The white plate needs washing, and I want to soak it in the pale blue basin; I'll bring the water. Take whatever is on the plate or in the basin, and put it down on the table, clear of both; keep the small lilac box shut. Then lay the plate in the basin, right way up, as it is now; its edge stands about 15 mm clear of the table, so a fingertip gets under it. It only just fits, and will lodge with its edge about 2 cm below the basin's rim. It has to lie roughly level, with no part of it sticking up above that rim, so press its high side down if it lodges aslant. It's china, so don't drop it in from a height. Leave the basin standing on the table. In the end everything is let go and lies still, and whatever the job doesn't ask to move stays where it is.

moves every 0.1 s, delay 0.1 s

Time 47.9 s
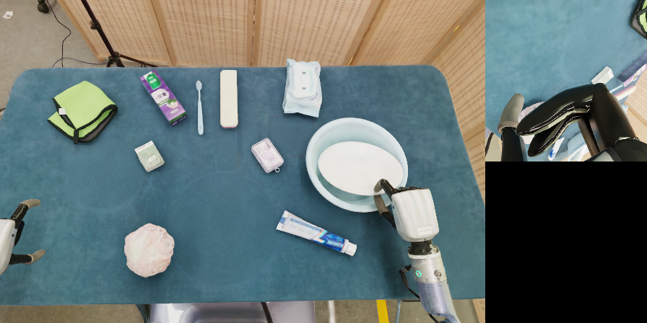C568 R585669298445565552486432572005e606618210 L395664277544578544500451587100e381591200

R499507499500500500514
R499501499500500500513
R500498498500500500524
R501500497499500500521
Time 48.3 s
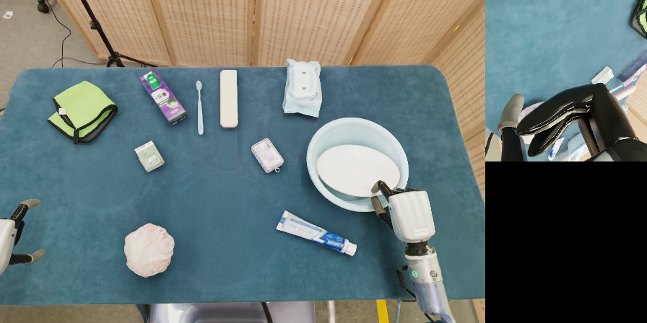C568 R584671297445565553487431571012e604621210 L395664277544578544500451587100e381591200

R502501494498500500513
R502502491498500500507
R502503489499500500505
R502503489
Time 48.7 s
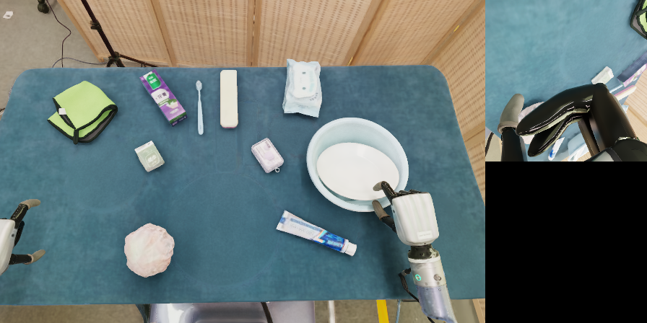C568 R585669295445564553487431571026e606619209 L395664277544578544500451587100e381591200

R501504492
R500497496490500498500
R500491498482500496500
R503493499488499497500
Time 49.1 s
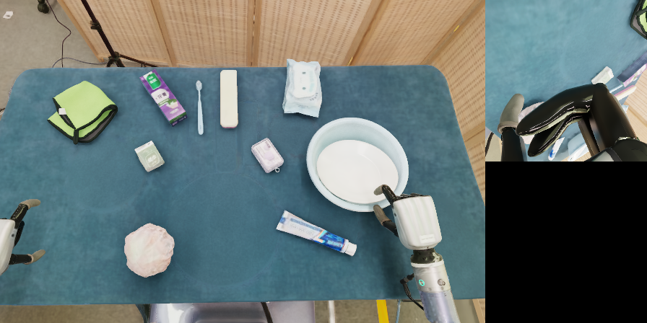C568 R585667293446569548486436576027e609613207 L395664277544578544500451587100e381591200

R502502498495499499500
R500508497
R500506498
R500506498
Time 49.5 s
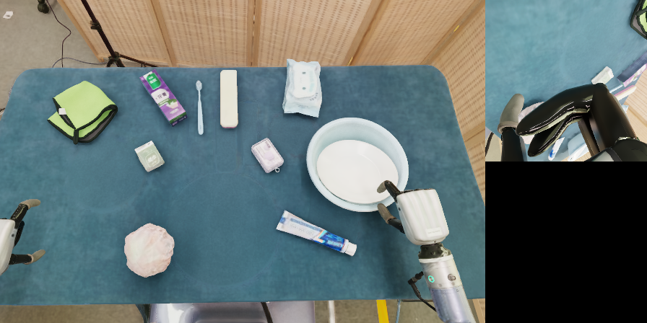C568 R585665293446572543485441580027e612605208 L395664277544578544500451587100e381591200

R499506498
R499503499
R500502499
hold
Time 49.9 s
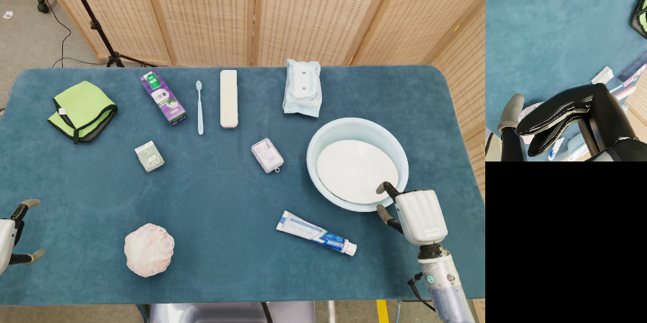C568 R585666293446573542485442580027e612604208 L395664277544578544500451587100e381591200

hold
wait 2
R501503496496502496515
R502507492492504491515
R503507490490504491521
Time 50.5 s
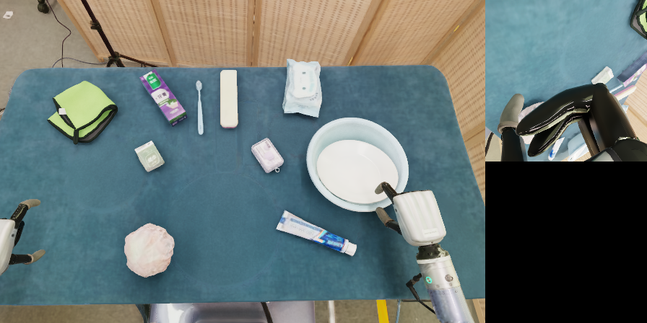C568 R585668292451577540483446583035e613602208 L395664277544578544500451587100e381591200

R503507489489504491517
R503507490489505491521
R502508490490505491516
R502507491490504491521
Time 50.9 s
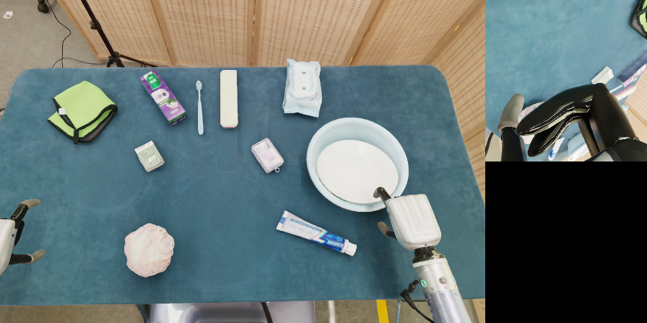C568 R586671287466589530482462591058e615594208 L395664277544578544500451587100e381591200

R502506491490504492517
R501508496494503496509
R500512500499501500505
R499514501
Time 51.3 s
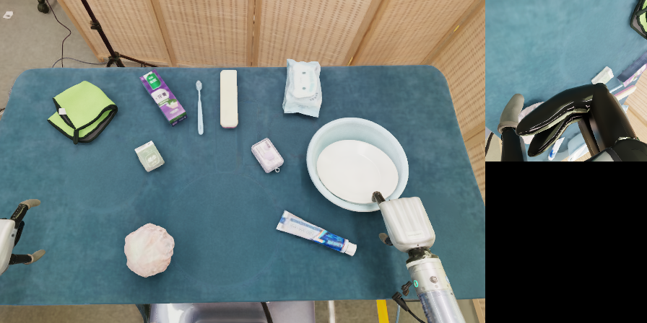C568 R587675284476595522483474595073e615591209 L395664277544578544500451587100e381591200

R498514501
R499513502
R499514504
R499511502
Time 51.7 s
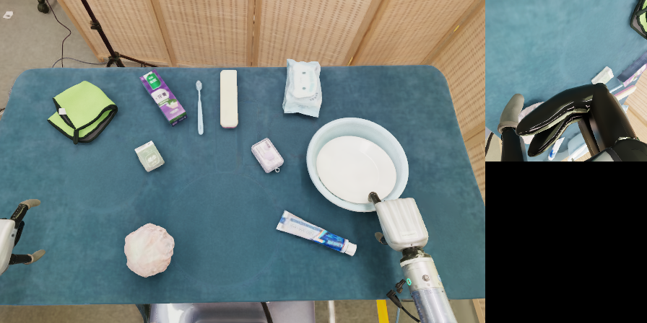C568 R587680286476594523483473595073e614596210 L395664277544578544500451587100e381591200

R498507499
R498502498
R499498498
R499477498
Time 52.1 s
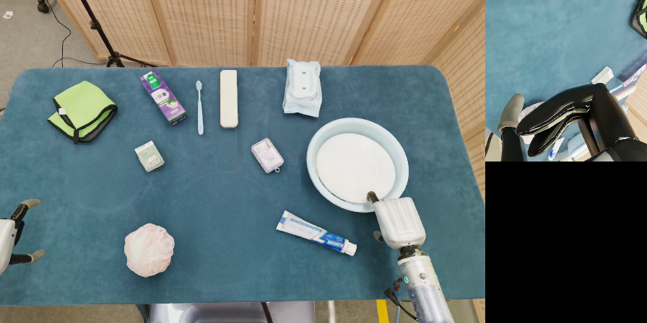C568 R587681286476594523483473595074e614597210 L395664277544578544500451587100e381591200

R500457499
R501468503
R502490502
hold
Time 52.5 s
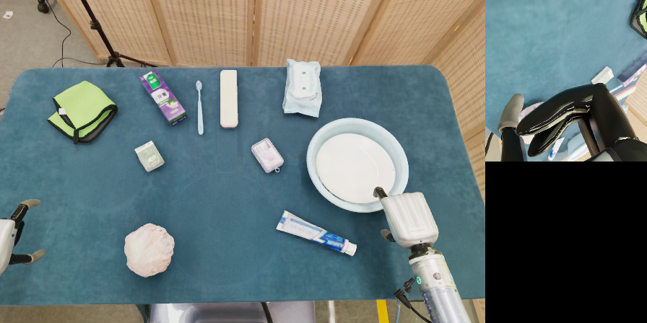C568 R587670286476594522483473595074e615587210 L395664277544578544500451587100e381591200

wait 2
R510491498500500500507
R521483495500500500507
R528479493500500498510
R528480493499500498509
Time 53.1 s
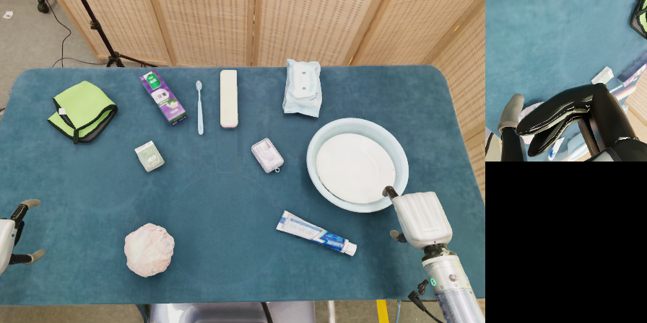C568 R592666285475594522484473595077e615581208 L395664277544578544500451587100e381591200

R527480493500500499510
R528480493500500499508
R527481493500500498510
R527480494500500498508
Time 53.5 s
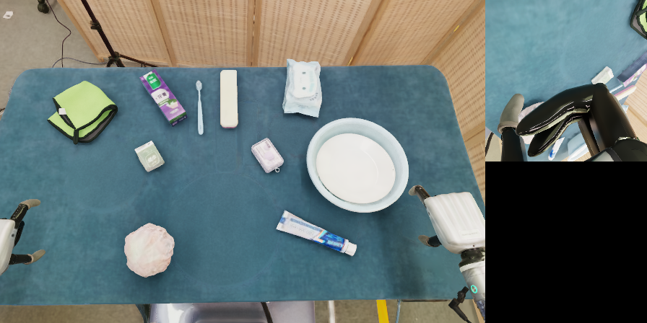C568 R602657282474594522484474595086e614570204 L395664277544578544500451587100e381591200

R527480493500499499510
R528480493500499498508
R516488495500500498505
R505496498
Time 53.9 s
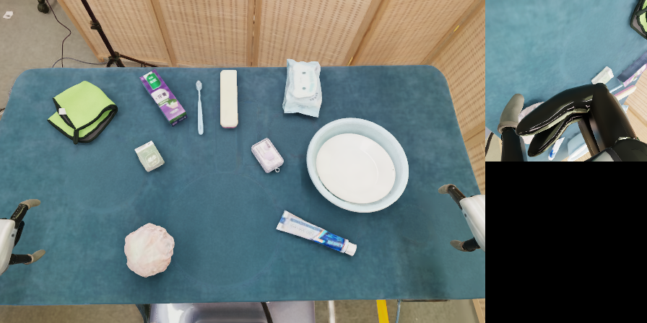C568 R613649280475594522483474595094e612562201 L395664277544578544500451587100e381591200

hold
hold
hold
hold
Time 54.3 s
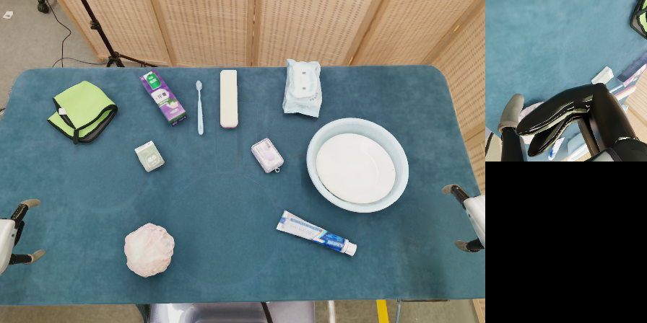C568 R613649280476595522483474595094e612562201 L395664277544578544500451587100e381591200

hold
hold
hold
hold
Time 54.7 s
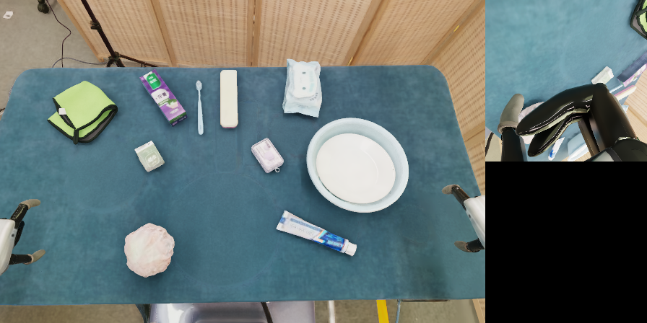C568 R613649279476595522483474595094e612562201 L395664277544578544500451587100e381591200

hold
hold
hold
hold
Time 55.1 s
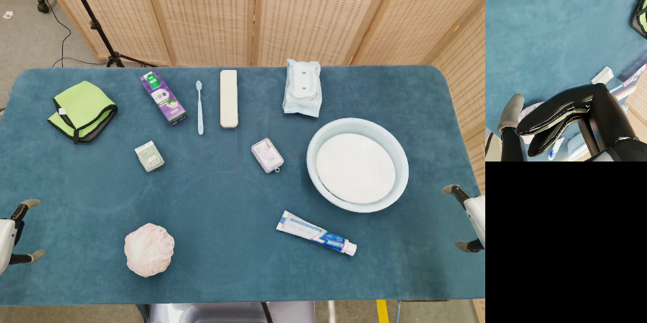C568 R613649279476595522483474595094e612562201 L395664277544578544500451587100e381591200

hold
hold
hold
hold
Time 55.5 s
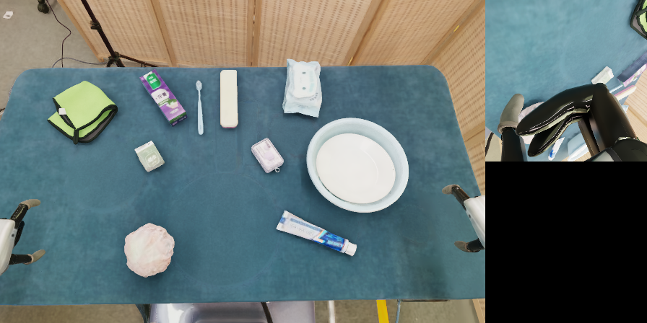C568 R613649279476595522483474595094e612562201 L395664277544578544500451587100e381591200

done
